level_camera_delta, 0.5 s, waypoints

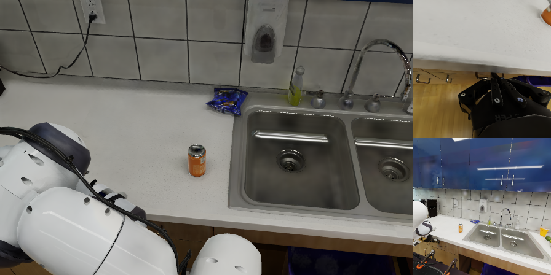R -219 1060 629, 31 76 57, 95 -31 -11, 0. Camera 1177, 0 72 69, 100 0 0

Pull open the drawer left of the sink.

R501546522499499501500
